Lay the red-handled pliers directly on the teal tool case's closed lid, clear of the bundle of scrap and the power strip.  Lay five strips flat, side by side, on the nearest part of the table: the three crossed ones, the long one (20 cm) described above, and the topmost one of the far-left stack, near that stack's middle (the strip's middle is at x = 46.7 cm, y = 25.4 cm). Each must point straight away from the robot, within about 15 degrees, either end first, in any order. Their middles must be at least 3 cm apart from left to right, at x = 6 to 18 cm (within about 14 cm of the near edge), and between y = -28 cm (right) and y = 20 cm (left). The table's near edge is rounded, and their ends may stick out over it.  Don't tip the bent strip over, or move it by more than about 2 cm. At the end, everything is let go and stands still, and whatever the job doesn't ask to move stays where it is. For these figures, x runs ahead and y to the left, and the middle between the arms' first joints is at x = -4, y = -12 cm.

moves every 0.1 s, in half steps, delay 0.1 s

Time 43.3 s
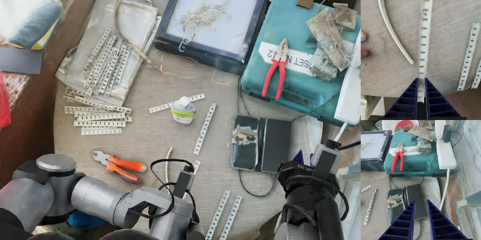C576 R569704278525564573594500467024e531693182 L496746246506599515594500466015e433687259

L526524467e537488510
L518516477e531482525
L510516493
L504522491
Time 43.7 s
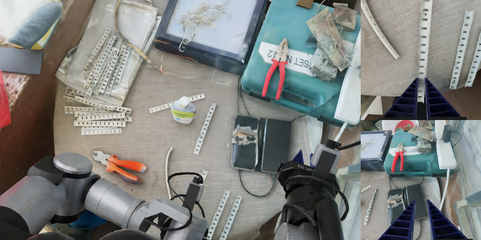C576 R569704278525564573594500467024e531693182 L500750240505599515594500466015e440686260

L502522490e510490515
L500518491e513486520
L500514500
L499512498
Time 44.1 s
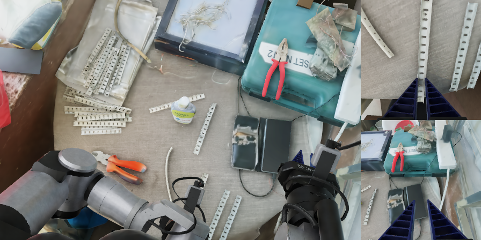C576 R569704278525564573594500467024e531693182 L500754238506599515594500466015e441684262

L500510496
L500512496e512486519
L499514494e514484522
L500508504
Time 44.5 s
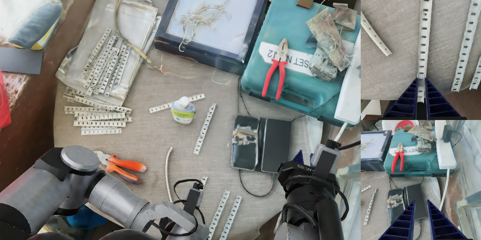C576 R569704278525564573594500467024e531693182 L500756237506599514594500466015e442683263

hold
hold
hold
L502500499500500500514
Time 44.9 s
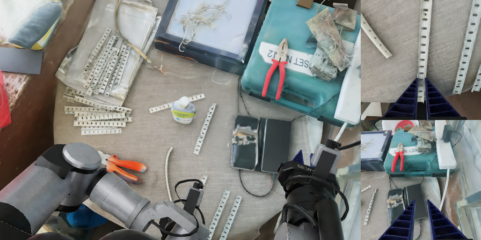C576 R569704278525564573594500467024e531693182 L500757238505599515594500466015e443682264

L502500499500500500512
L501500497500500500508
hold
hold
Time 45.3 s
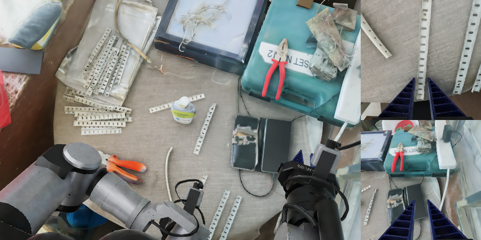C576 R569704278525564573594500467024e531693182 L500757238505599515594500466025e443682264

hold
L503480505
L504460512
L514448536
L516448557e510454558
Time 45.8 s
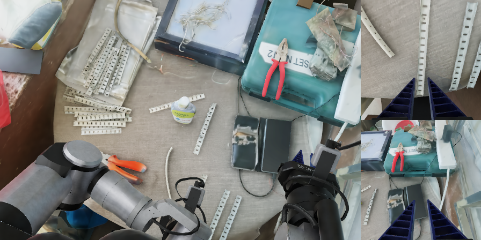C576 R569704278525564573594500467024e531693182 L501752239505599515594500465025e444680266

L517468572499502498500e505448563
L521486579
L513498579
L509498547500500500500
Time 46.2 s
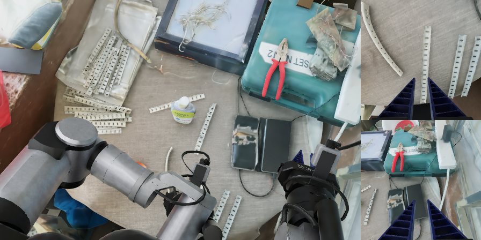C576 R569704278525564573594500467024e531693182 L504746253506599514593500464025e444673276

L509498547e500472527
L513500561500504500500e499466530
L512500584
L507500548
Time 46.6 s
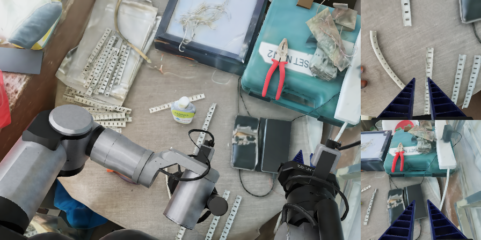C576 R569704278525564573594500467024e531693182 L506746264506599513592500462025e444668280

L508498550500500500500
L513498561
L513498581500500500500
L508500550
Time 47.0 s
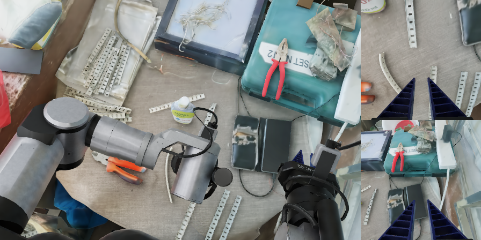C576 R569704278525564573594500467024e531693182 L508746275506599512592500460025e444665283

L508500550
L511500553498502501500
L511500557
L508500537
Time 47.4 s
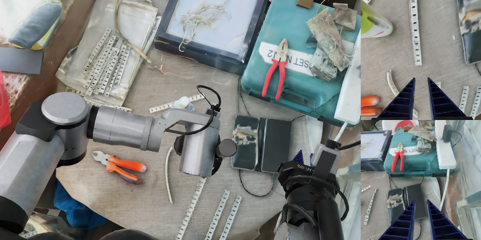C576 R569704278525564573594500467024e531693182 L510747286505599512591500459025e445662284

L507506526
L507510523500502500500
L505510522
L505508518
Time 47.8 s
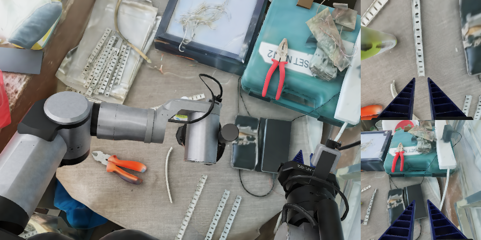C576 R569704278525564573594500467024e531693182 L511748291505599512591500459025e446661284

L505506513
L503504510
L504506507
L503510505499502498500
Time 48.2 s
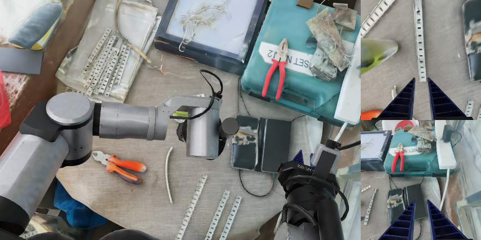C576 R569704278525564573594500467024e531693182 L511750294505599512591500459025e447661284

L502512504
L499510503
L500506500
hold
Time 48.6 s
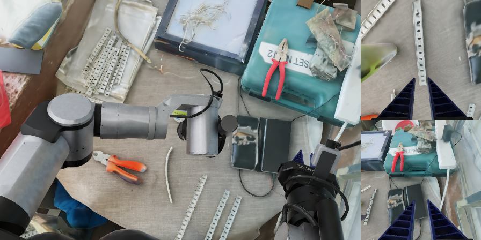C576 R569704278525564573594500467024e531693182 L512751295506599512591500458025e447662284

hold
hold
L500512500498498501500
L502522499
L500524500
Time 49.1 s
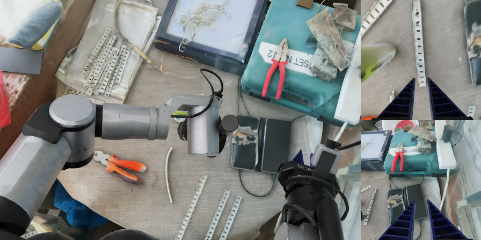C576 R569704278525564573594500467024e531693182 L512753295506599511591499459025e448662283

L500522500500498500500
L498514501
L498510501
L499506503503500501482
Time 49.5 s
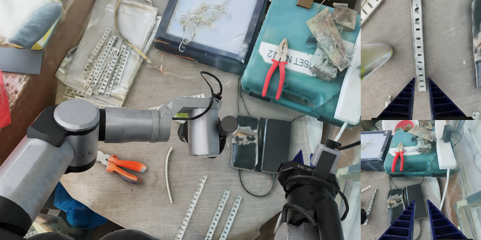C576 R569704278525564573594500467024e531693182 L512757295505599511592499460025e449664281

L500502500501500502482
L501500497500500500490
L499500498500500500494
L500500500500500500494
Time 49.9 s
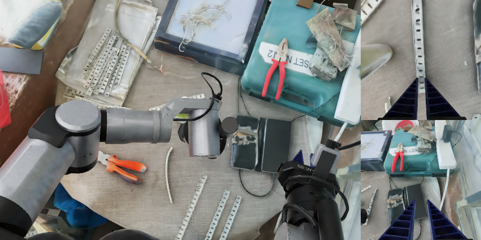C576 R569704278525564573594500467024e531693182 L512757295505599512592500460014e450664281

L499500503500500500494
L498484501
L498470501
L504448503
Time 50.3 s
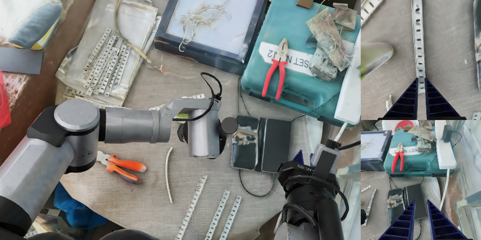C576 R569704278525564573594500467024e531693182 L512756295505599511592500460014e449663282

L504436500
L505458502
L504486500
hold
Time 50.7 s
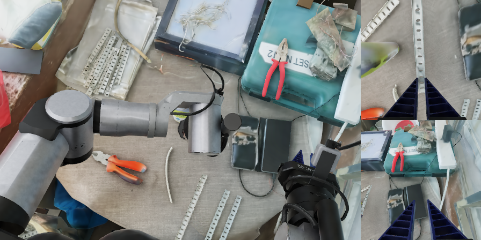C576 R569704278525564573594500467024e531693182 L512747295505599512592500460014e447660285

hold
L498498479
L497500459
L497502438
L496502428
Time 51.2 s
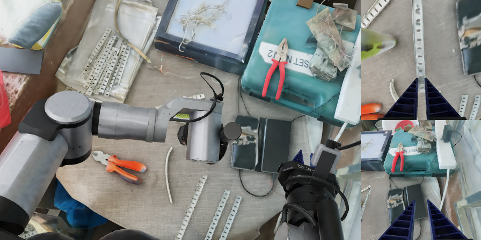C576 R569704278525564573594500467024e531693182 L512747290505599512592500461014e447661284

L500502439
L498502440500506500490
L496502435
L499504420
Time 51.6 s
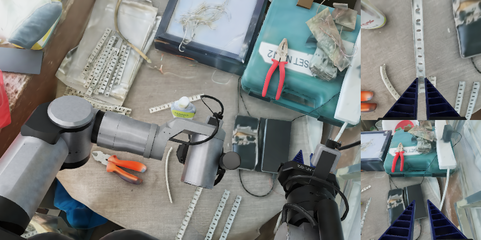C576 R569704278525564573594500467024e531693182 L511747277505599512592500460014e447663283

L499502451
L499500451
L497502441
L499502420497504499490
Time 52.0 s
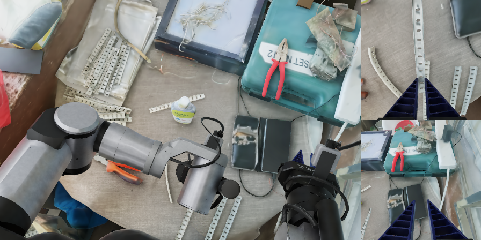C576 R569704278525564573594500467024e531693182 L511747266505599512591500459014e448666280

L497502450
L498502452
L497502438
L499500420498504501490
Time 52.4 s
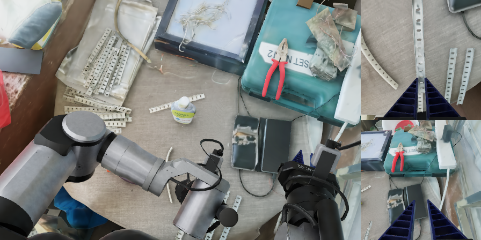C576 R569704278525564573594500467024e531693182 L510747254505599512591500459014e450669277

L498500452e520496492
L498508456e519496493
L499512454502502499490
L498514447
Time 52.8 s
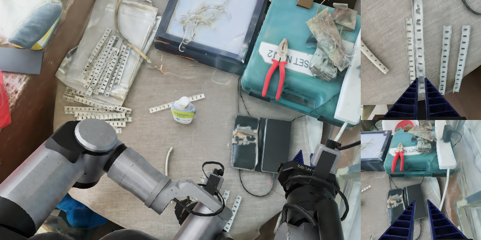C576 R569704278525564573594500467024e531693182 L510748243505599511591500458014e454670273

L496510466
L498516479
L499522485e510498497
L498522488e508496498
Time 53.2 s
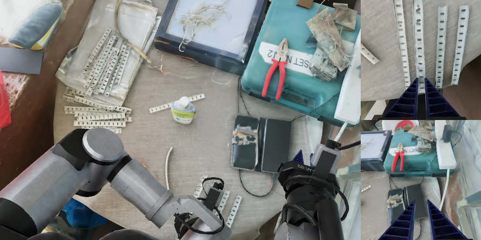C576 R569704278525564573594500467024e531693182 L509751236505599511590500457014e456672270

L499516494
L501514493
L501512493
L500512496
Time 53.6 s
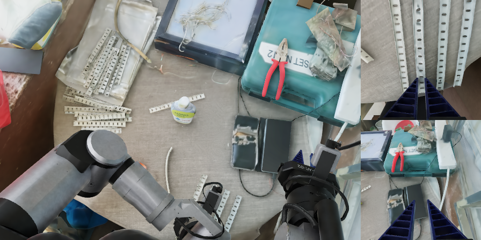C576 R569704278525564573594500467024e531693182 L509755235505599511590500457014e457672269

L500512496
L499514494
L500510496
L501504497
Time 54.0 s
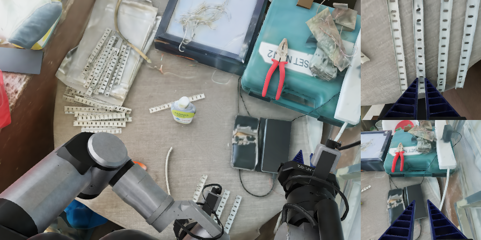C576 R569704278525564573594500467024e531693182 L508757234505599511590500457014e457673268

hold
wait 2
L502500499499502498514
L502500499499502498512
L498500501500500500509
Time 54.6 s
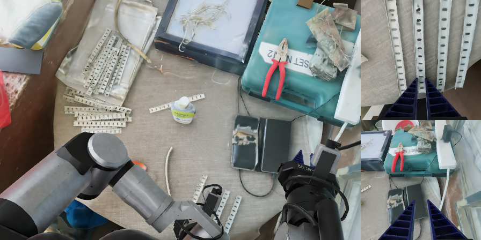C576 R569704278525564573594500467024e531693182 L509757234506599511590500457020e457673268

hold
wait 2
L502478504
L505456509
L502436526
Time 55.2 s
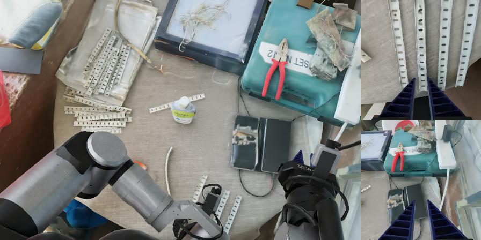C576 R569704278525564573594500467024e531693182 L508755234505599511590500457024e456672270

L492428540504500498500
L477454552505500497500
L466482551504500495500
L456494559e452472547
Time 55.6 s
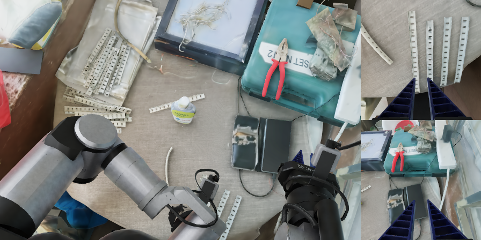C576 R569704278525564573594500467024e531693182 L505744243506599514590500457024e453667277

L472496533502500499500e473472534
L475496538505500497500
L465496545
L454498560505500497500
